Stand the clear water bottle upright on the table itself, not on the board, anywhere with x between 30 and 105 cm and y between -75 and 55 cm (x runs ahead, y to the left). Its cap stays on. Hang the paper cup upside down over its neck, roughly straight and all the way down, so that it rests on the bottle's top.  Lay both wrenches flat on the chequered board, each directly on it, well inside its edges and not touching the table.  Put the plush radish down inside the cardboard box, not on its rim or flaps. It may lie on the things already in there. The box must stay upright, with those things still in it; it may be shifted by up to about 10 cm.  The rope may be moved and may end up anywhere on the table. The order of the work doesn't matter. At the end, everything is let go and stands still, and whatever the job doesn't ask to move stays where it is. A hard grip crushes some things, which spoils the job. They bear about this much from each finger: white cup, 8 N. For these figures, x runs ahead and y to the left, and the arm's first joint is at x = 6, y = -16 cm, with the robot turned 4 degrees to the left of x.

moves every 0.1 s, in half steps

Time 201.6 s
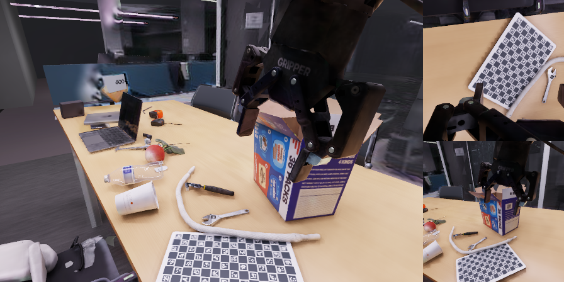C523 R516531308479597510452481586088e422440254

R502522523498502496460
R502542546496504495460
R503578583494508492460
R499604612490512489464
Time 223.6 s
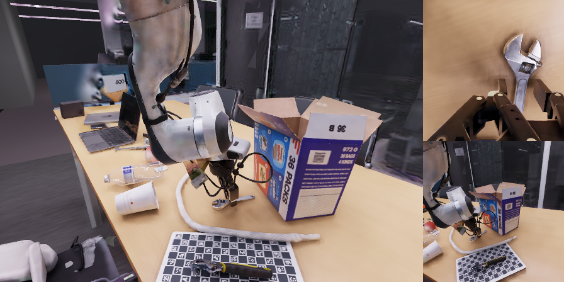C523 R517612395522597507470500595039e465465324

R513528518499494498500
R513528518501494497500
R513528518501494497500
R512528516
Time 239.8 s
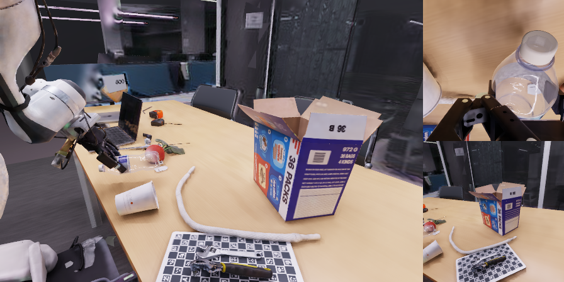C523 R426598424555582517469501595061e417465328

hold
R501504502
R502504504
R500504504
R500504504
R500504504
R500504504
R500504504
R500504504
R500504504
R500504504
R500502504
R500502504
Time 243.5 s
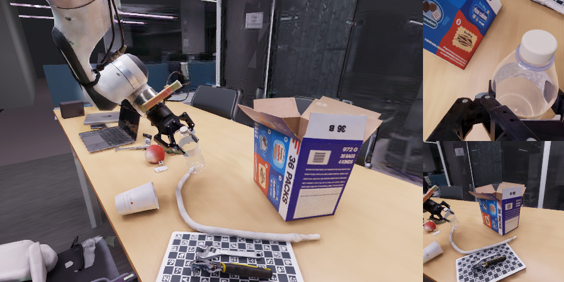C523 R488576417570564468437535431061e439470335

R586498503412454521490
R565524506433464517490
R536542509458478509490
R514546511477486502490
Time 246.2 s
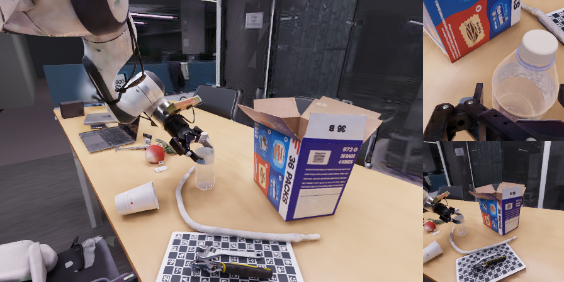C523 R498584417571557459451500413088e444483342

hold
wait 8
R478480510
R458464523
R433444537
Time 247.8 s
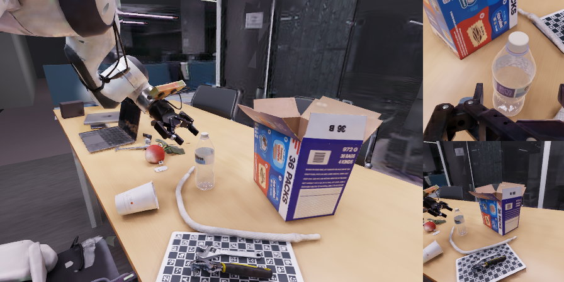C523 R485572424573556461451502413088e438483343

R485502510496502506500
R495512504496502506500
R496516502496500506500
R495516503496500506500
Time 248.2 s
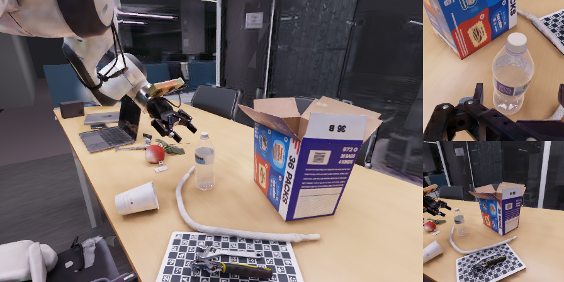C523 R484571425573556460451502413088e438483343

R495516503496500506500
R497512504496500506500
R500508504
R502504504
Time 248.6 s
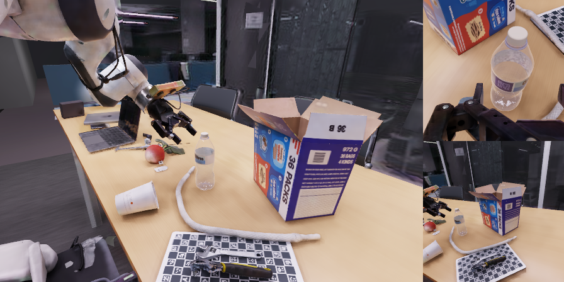C523 R484573425571557459451499413088e438484344

hold
hold
hold
hold
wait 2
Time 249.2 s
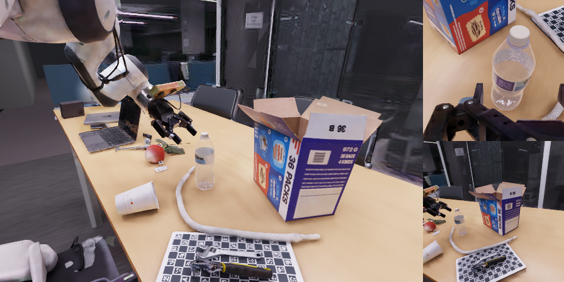C523 R484573425571557459451499413088e438485344

hold
hold
hold
R471500492501496502476
R442502486500490504476
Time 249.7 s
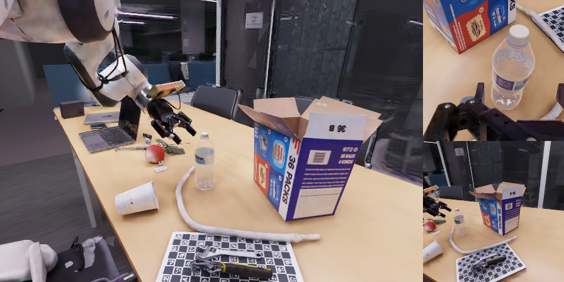C523 R483573425571557460451499413081e437484343

R401516461499476512479
R371528436497466517489
R361534405498456519500
R365534383498450519500
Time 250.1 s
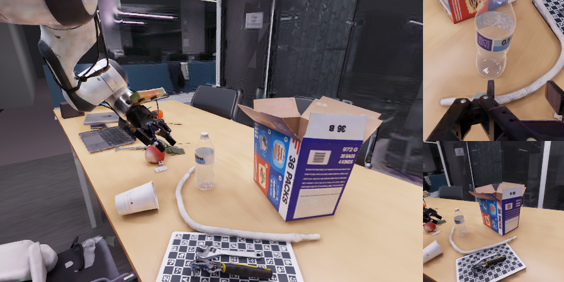C523 R464580421572562469466492406064e433477339

R383532364502444517500
R399528351504440513500
R408522347510436511500
R410518343512434510500
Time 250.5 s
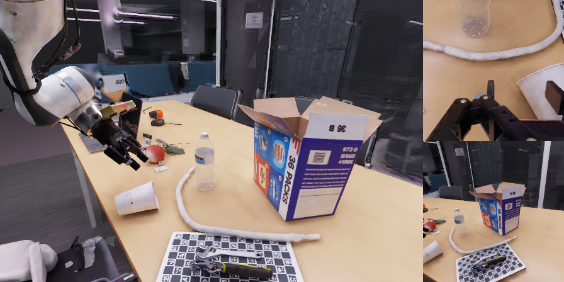C523 R446587405572568489494489401064e430462328

R415512352517438507500
R419506361519442506500
R446504393519454506500
R470506424516466506500
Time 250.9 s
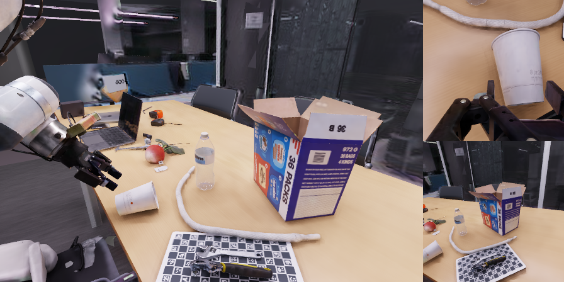C523 R434591388570570511521495402064e428452316

R492500455513480505500
R498496479511488504500
R499492489508492503500
R498492496508494503500
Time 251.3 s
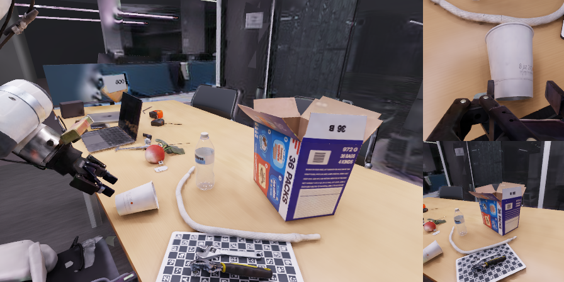C523 R434592384569570516526496403064e428450313

R498492496508494503500
R498492496508496503500
R499492494506496504500
R499492494
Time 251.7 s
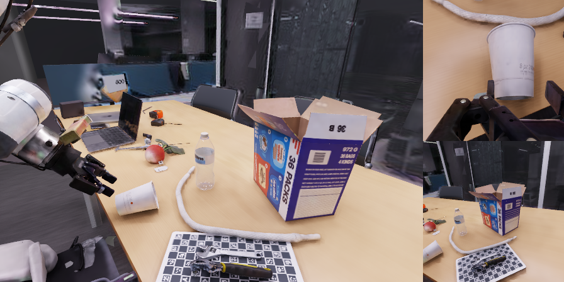C523 R434592384568571519528499404064e428449311

R500494496
hold
hold
R497502504
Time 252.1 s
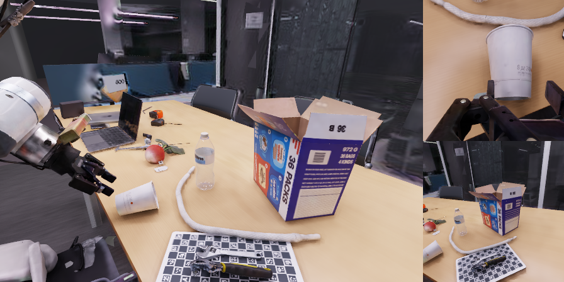C523 R434590383568571520528500404064e428448310

R497504504
R499504503
R499504503
R499504503
R499504503
R499504503
R499504503
R499504503
R499504503
R499504503
R499504503
R500502504
hold
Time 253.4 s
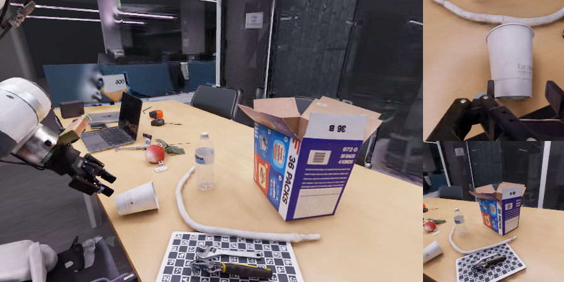C523 R434591383568571520528500404064e429449310

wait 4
R504502500
R508506503
R511510504
R513512505
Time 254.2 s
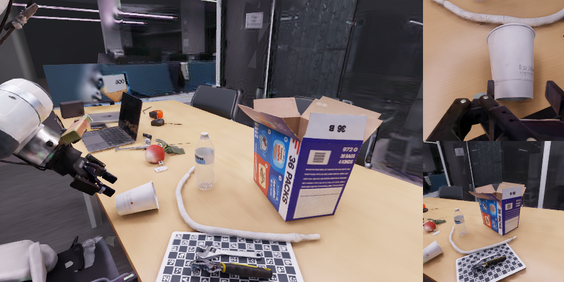C523 R434592384568571520528500404064e429449311

R514514506
R512514507
R512516507
R512516507
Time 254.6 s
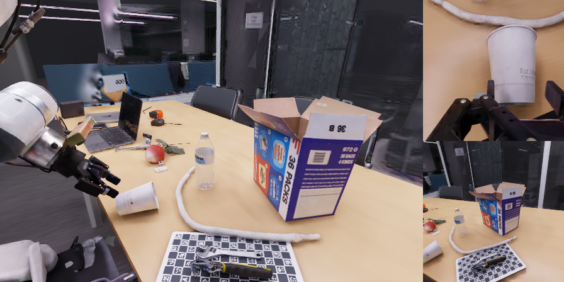C523 R436593384568570519528499404064e429450313

R512514507
R512516507
R512516507
R511514508
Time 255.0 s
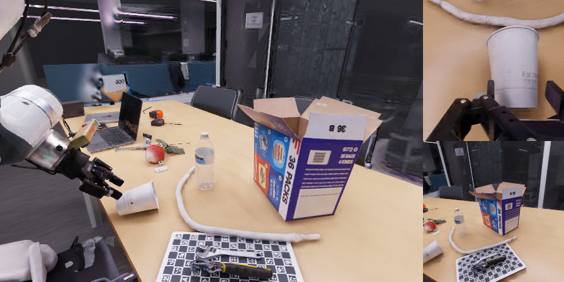C523 R438595385568570519528499404064e430451314

R512516507501498502500
R512516507
R512514505
R512514505
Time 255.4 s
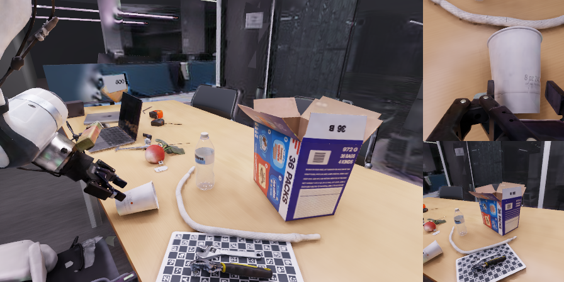C523 R440597386568571520529499404064e430452316

R511516508
R511514508
R511516508
R510518506
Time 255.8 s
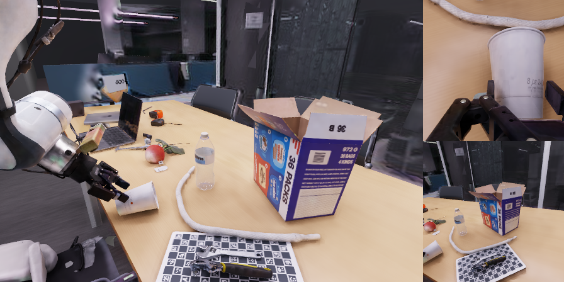C523 R442599386568571520529499404064e431453317

R509518505
R507520505
R504520505
R504520505
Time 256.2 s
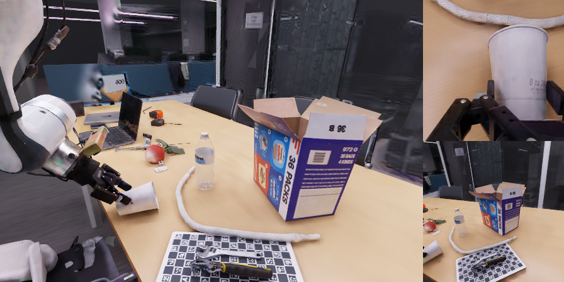C523 R443601387568571520529499404064e431454319

R503520505
R502520504
R502520504
R502518504
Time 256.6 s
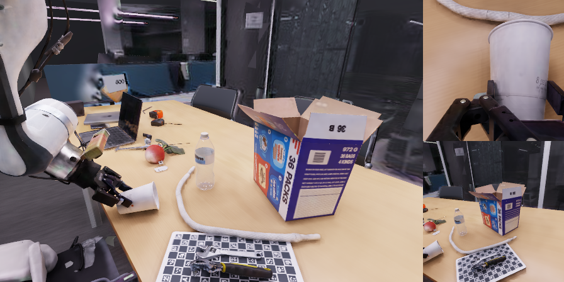C523 R443603387568571520529499404064e431455321

R501518502
R501520502
R501524502
R500500500
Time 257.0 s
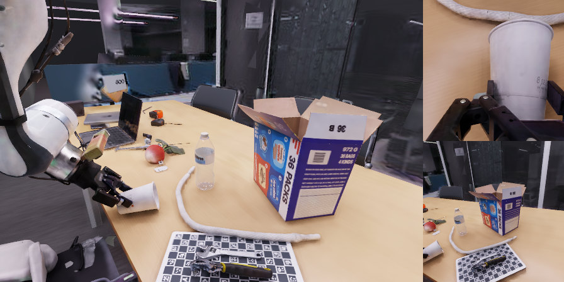C523 R443603387568570520529499404064e431455320

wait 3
R500484500
R500470500
R500440500
R501412497
R501420493
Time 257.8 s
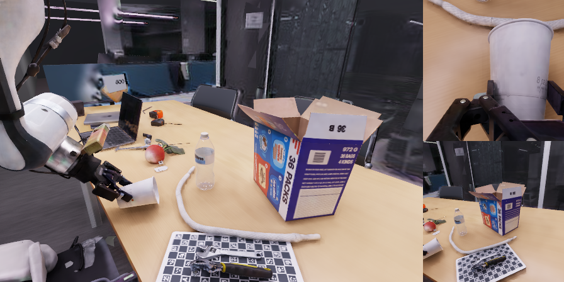C523 R443598389568570521529501404064e431453318

R501438484
R502462477
R502480472495500498500
R502488472495500498500
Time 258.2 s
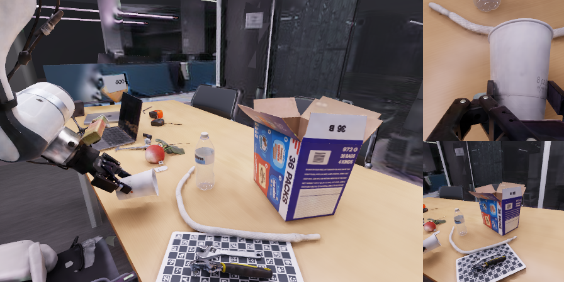C523 R443594390568570522529502404064e431450314

R502488477495500498500
R502486481
R503484488
R504488494
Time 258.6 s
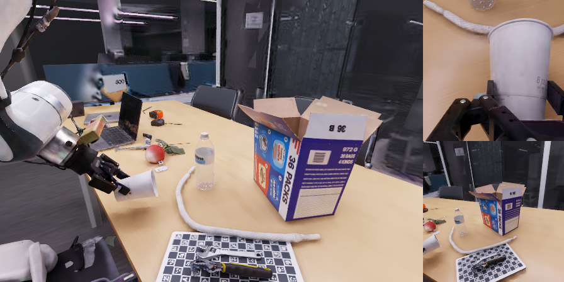C523 R443592387568571520529500404064e431450312

R503494496
R500500500
R499502503
R499504503
R499504503
R499504503
R499504503
R499504503
R499504503
R499504503
R499504503
R499504503
R499504503
R499504503
R500502504
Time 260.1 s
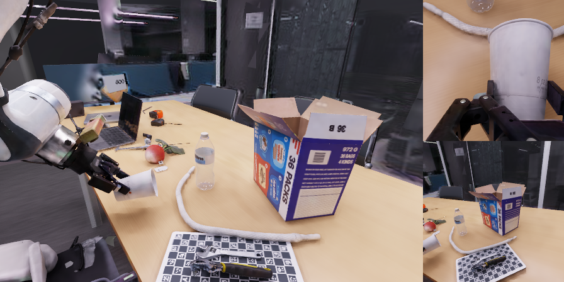C523 R443592386568570520529499404064e431449311

R498502505
R500500504
hold
hold
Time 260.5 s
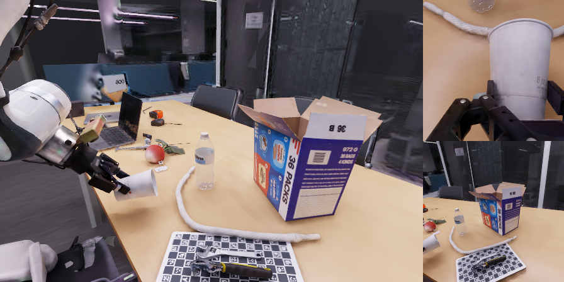C523 R443592387568570520529500404064e431449312

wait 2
R512480507512514503500
R522458514526528507500
R543438524551552513500
R558420532570570517500
